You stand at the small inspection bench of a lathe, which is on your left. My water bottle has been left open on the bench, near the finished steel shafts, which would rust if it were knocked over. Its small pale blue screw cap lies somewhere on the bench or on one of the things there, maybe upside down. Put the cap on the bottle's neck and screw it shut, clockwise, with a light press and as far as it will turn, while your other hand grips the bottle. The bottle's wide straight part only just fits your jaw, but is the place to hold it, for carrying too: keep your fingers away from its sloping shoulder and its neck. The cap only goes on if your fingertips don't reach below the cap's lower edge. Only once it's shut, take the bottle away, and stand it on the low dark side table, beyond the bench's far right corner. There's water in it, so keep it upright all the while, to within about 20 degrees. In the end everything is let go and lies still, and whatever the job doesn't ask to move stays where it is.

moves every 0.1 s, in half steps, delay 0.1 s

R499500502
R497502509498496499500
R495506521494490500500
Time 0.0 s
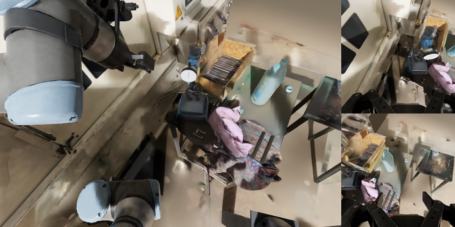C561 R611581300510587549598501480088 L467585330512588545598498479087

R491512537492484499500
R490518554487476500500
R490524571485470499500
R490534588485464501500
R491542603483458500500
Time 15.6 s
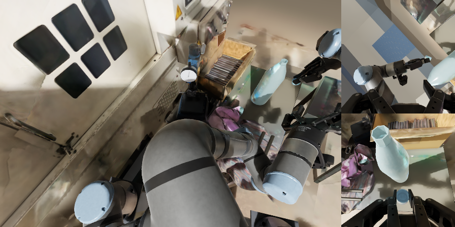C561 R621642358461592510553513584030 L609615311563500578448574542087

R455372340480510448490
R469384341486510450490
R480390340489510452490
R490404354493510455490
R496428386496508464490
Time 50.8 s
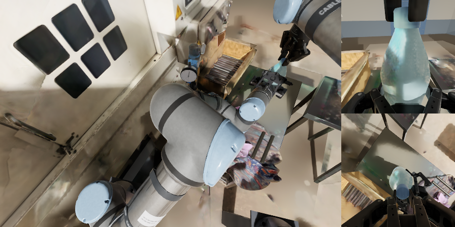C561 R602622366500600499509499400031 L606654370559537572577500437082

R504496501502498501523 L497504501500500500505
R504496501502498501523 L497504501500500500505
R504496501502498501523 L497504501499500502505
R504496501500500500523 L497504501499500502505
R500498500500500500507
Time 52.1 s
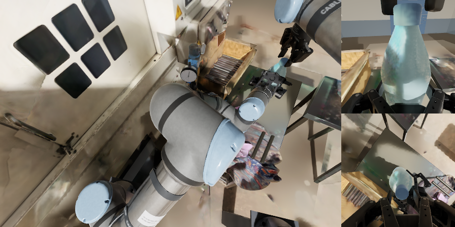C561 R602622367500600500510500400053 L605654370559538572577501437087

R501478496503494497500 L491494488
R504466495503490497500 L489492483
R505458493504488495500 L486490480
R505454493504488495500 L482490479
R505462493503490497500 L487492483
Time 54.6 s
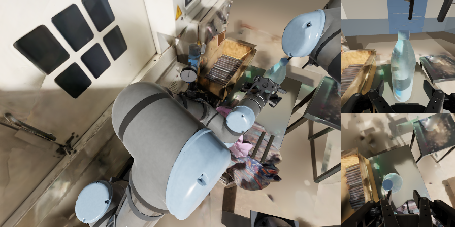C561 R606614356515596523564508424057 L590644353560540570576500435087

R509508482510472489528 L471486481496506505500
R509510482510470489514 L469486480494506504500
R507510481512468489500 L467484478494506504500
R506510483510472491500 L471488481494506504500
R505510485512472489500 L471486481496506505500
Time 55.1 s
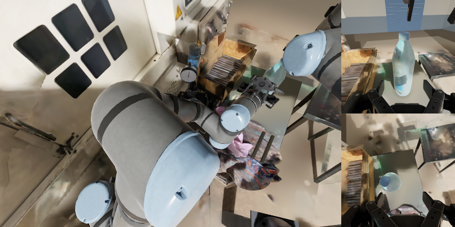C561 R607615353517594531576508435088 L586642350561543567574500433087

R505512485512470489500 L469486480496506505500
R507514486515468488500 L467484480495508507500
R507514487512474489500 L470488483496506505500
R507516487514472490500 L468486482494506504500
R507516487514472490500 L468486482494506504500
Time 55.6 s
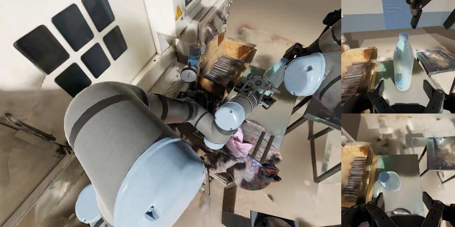C561 R608616351516590540585508448088 L581639347562546564572501430087

R507518487517470489500 L464484481494508506500
R506516489513474492500 L470488483494506504500
R505520491516474491500 L470486483494506506500
R505522491518472491500 L468486482494506506500
R503524491520470492500 L467484480494508506500
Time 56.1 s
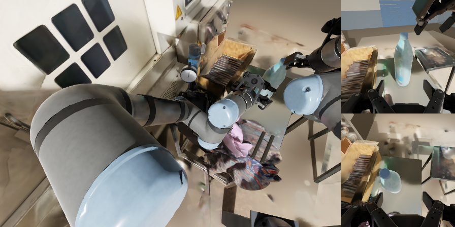C561 R609619350514586549592507461088 L576637344563549560569501428087

R503520492517476493500 L470488483496506505500
R502524494517474493500 L470486483496508505500
R501526496519474494500 L468486482494508504500
R501530496522472493500 L467484480494508506500
R501526496519476494500 L470488483494506504500
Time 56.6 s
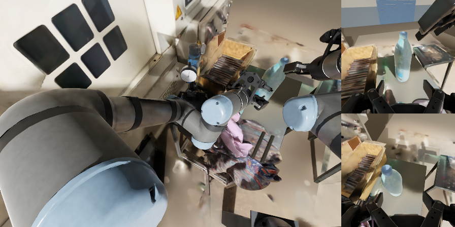C561 R609622349509580559597507475088 L572634341563552557567501425087

R501530498521476495500 L470486483494506506500
R500534500521476495500 L468486482494506506500
R501538503523474495500 L465484479494508506500
R501532503520478497500 L470488483496506505500
R501536504522478497500 L479492488497504503500
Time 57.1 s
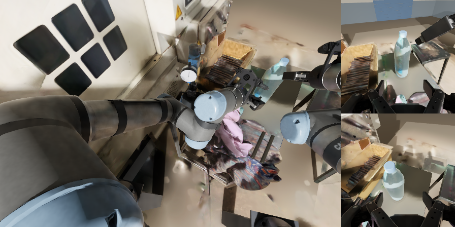C561 R609626349503573568599506489088 L567631338564556553564500423087

R498538506524478498500 L487496493
R497544509526476499500 L492500497
R497538508522480499500
R497540508523478500500
R497540508523478500500
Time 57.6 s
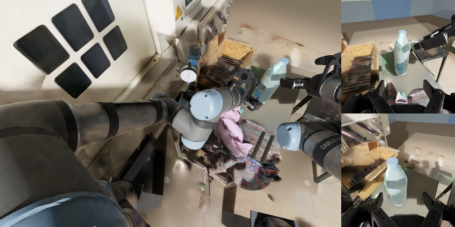C561 R608631351495564577600506501088 L565630337564557552563500422087

R497540508523478500500
R497538508523480500500
R497536508522482499500
R496534505522482499500
R496532505520484498500
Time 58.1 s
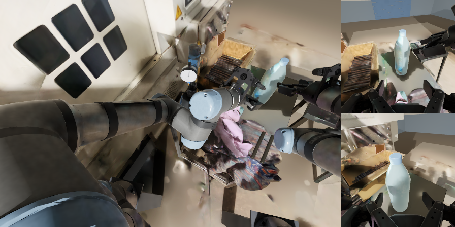C561 R607637352486554583599505513088 L565631337564557551563500422087

R497530503517486500500
R499528504515486499500
R499526504515488501500
R499522502511490500500
R499518504511490500500
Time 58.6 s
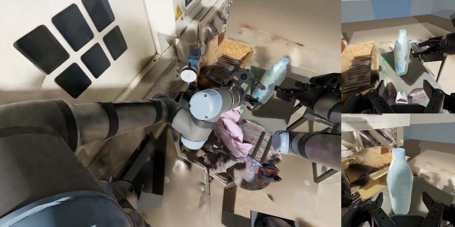C561 R607641353480546586598504521088 L565631337564557551563500422087

R499516504511492500500
R501516504509492499500
R501516503509492499500
R501514503509494499500
R501512503506494500500
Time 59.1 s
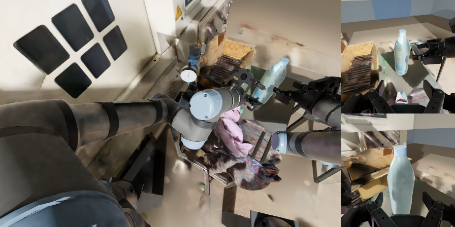C561 R606643354476542588597503525088 L565631337564557551563500422087

R499512502506494500500
R499510502506494500500
R499510502506496500500
R500510500506496500500
R502510501504496499500
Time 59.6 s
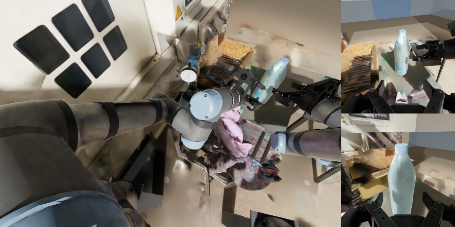C561 R606645354473539588596502528088 L565631337564557551563500422087

R502510501504496499500
R502510501504496499500
R501510503504496499500
R499510502504496499500
R499510502504496499500
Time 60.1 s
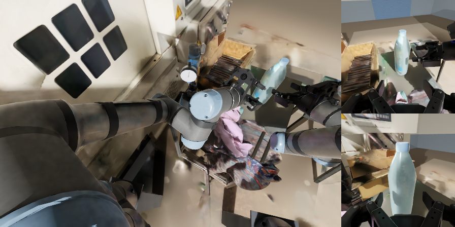C561 R606646355471536589595501530088 L565631337564557551563500422087

R500508500504496499500
R502506501
R502504501
hold
hold
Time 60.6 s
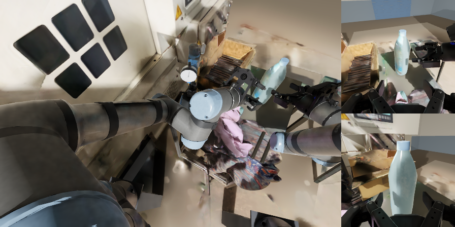C561 R606647355470535589595500532088 L565631337564557551563500422087

hold
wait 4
R497504509
R493508521
R491512531
R489514538
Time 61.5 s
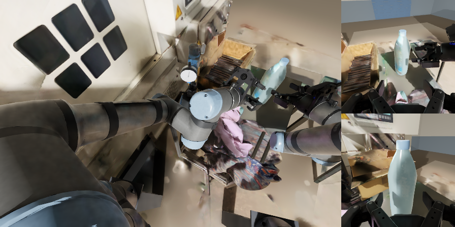C561 R606647356470534589595500532088 L565631337564557551563500422087

R487516542
R487516544
R489514538
R489514538
R486514540
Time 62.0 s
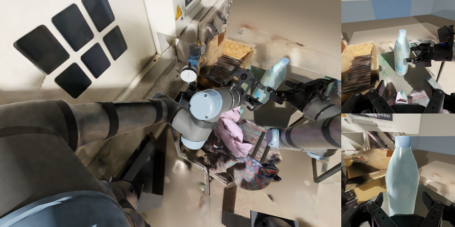C561 R604649362470534589595500532088 L565631337564557551563500422087

R485516541
R485516543
R485516541
R487514536
R487512530
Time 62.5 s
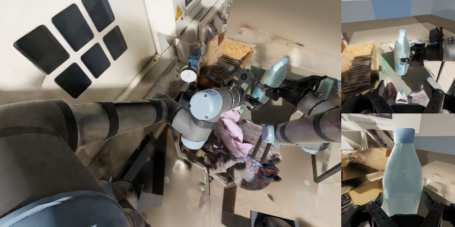C561 R603652368470534589595500532088 L565631337564557551563500422087

R490510522
R491508518
R495506513
R496504511
R497504508500500500465
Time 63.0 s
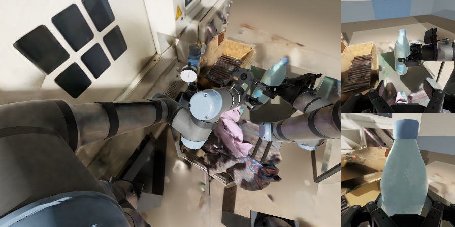C561 R601653371470534589595500532088 L565631337564557551563500422087

R496502505500500500465
R497502503500500500465
hold
R499500502500500500472
R498500499500500500472
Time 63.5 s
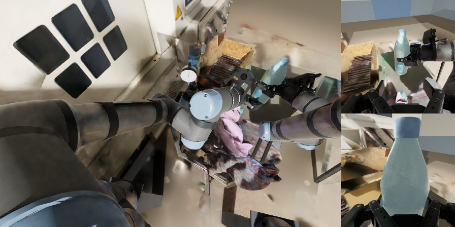C561 R601653372470534589595500532081 L565631337564557551563500422087

R498500499500500500472
R498500499
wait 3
R500490500
R500476500
R502466501
R502454501
R502448501
R502446501
R502444501
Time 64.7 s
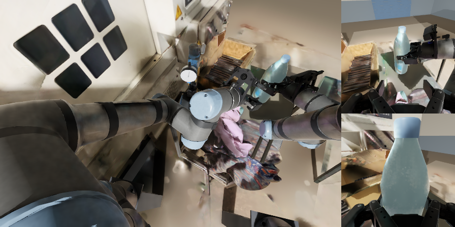C561 R601649372470535589595500532081 L565631337564557551563500422087

R502444501
R502452501
R502464501
R502476501
R502484501
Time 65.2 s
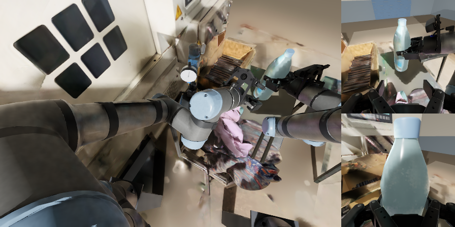C561 R601643372470535589595500532081 L565631337564557551563500422087

R502488501
R502492501
R500494500
hold
hold
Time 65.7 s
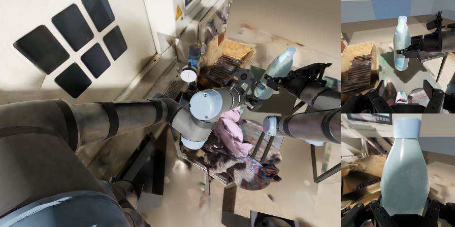C561 R601641372470534589595500532081 L565631337564557551563500422087

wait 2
R516504508500502500490
R563508526500508500490
R634516552500518500490
R720528573497530501490
R696526563497526501490
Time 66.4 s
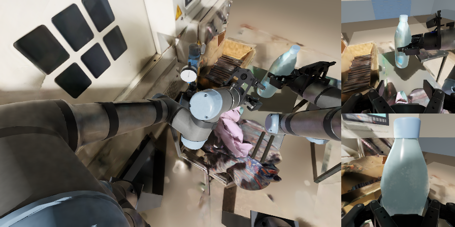C561 R608641375473534590596500529081 L565631337564557551563500422087

R764532564497534501490
R705526543499526502490
R778534537500534500490
R717528522500526500490
R790536507500534500490
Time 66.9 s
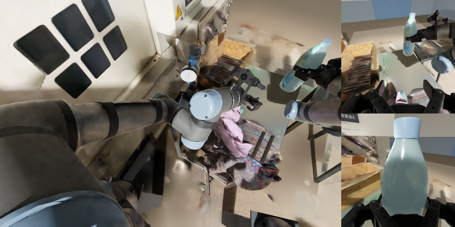C561 R643644384487534593599500514081 L565631337564557551563500422087

R725530499498526499490
R792538478497534501490
R725532476497526501490
R773538452499532502490
R706530458499524502490
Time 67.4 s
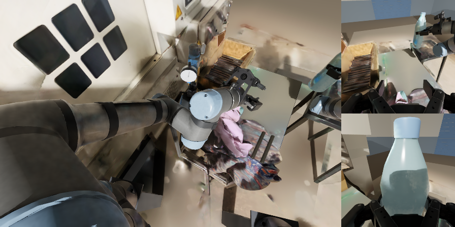C561 R681649384502534594600500498081 L565631337564557551563500422087

R736534439500528500490
R731534429500526500490
R700530431500524500490
R646524446499518502490
R589518464499510502490
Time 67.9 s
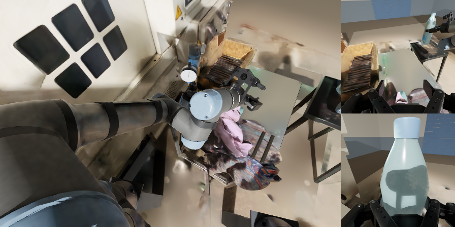C561 R715653375515534593599500484081 L565631337564557551563500422087

R547512481
R523510489
R510508495
R505506498
R501506498
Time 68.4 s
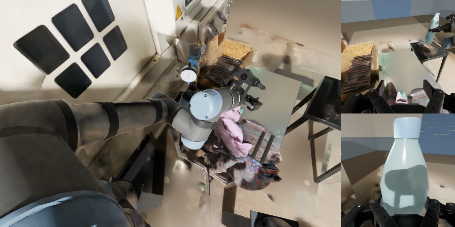C561 R724654372518534592598500481081 L565631337564557551563500422087

R500504500
hold
hold
hold
hold
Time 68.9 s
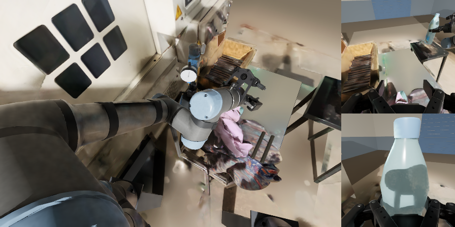C561 R724655371518534592598501481081 L565631337564557551563500422087

hold
R498510499
R498522499
R498534499
R500544500
R500548500
R500548500
R500546500
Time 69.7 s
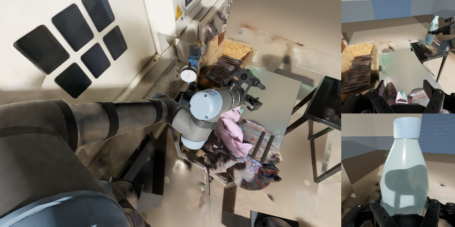C561 R724660371518534592598501481081 L565631337564557551563500422087

R500546500
R500546500
R500546500
R500548500
R499548502
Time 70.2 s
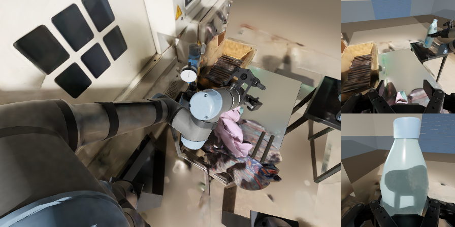C561 R724667371518534592598501481081 L565631337564557551563500422087

R499546502
R499544502
R500534500
R502532501
R502528501
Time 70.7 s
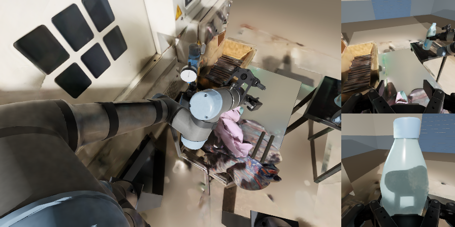C561 R724674371518534592598501481081 L565631337564557551563500422087

R502528501
R500526500
R500526500
R500524500
R500522500
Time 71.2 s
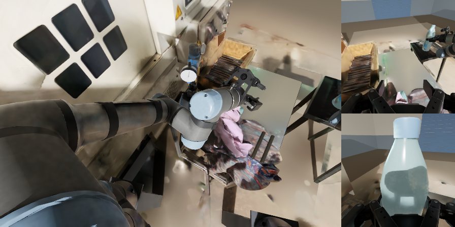C561 R724678371518534592598501481081 L565631337564557551563500422087

R500520500
R500518500
R500516500
R500514500
R500512500
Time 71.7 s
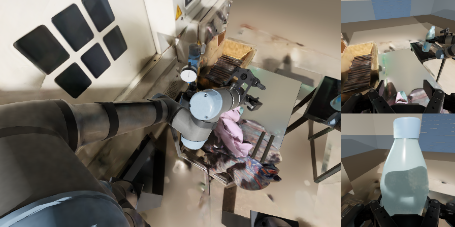C561 R724681371518534592598501481081 L565631337564557551563500422087

R502510501
R502510501
R502510501
R500508500
R500508500
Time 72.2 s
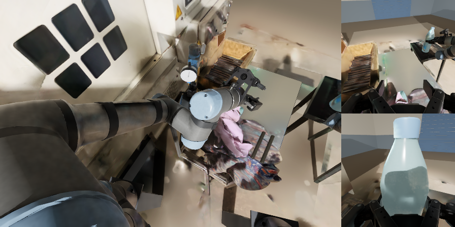C561 R724682372518534592598501481081 L565631337564557551563500422087

R500508500
R500508500
R500508500
R500508500
R500508500
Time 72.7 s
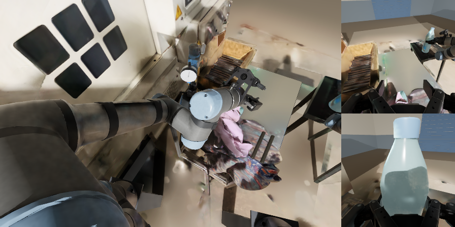C561 R724684371518534592598501481081 L565631337564557551563500422087

R500508500
R500506500
R500506500
R500504500
hold
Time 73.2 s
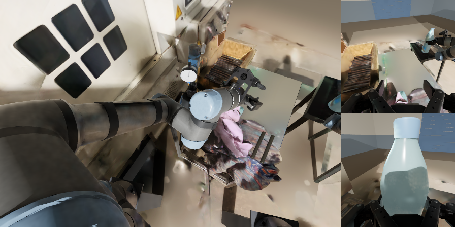C561 R724685371518534592598500481081 L565631337564557551563500422087

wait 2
R500502500500500500514
R500502500500500500507
R500502500500500500507
R500502500500500500507
R501502498500500500507
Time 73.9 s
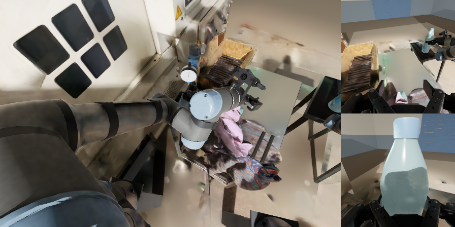C561 R724685372518534592598500481085 L565631337564557551563500422087

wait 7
R497494490
R495490479
R494488468
R492482461
R492480457
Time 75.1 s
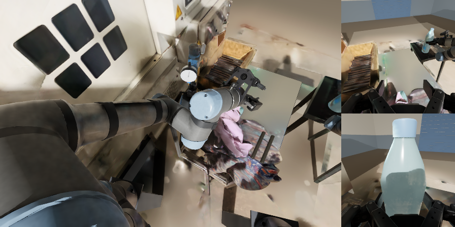C561 R723685369518534592598500481088 L565631337564557551563500422087

R492480457
R490478456
R492476457
R492474457
R491472459
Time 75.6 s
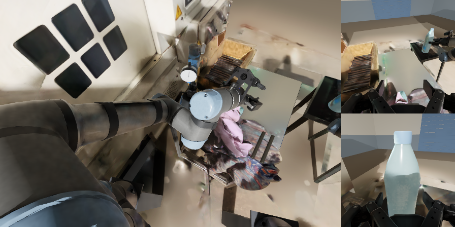C561 R722682363518534592598500481088 L565631337564557551563500422087

R491472459
R491472459
R491470459
R491472459
R492466468
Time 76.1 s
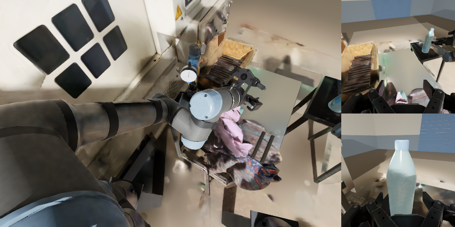C561 R721678356518534592598500481088 L565631337564557551563500422087

R494460475
R496456482
R497452484
R496450486
R496450486
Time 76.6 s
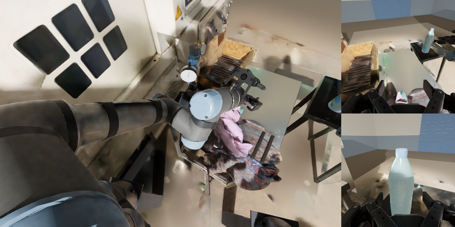C561 R720673353518534592598500481088 L565631337564557551563500422087

R496450486
R497462490
R498474493
R499484497
R501490498
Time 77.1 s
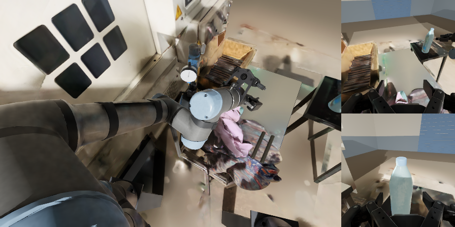C561 R720667351518534592598500481088 L565631337564557551563500422087

R500494500
hold
hold
hold
hold
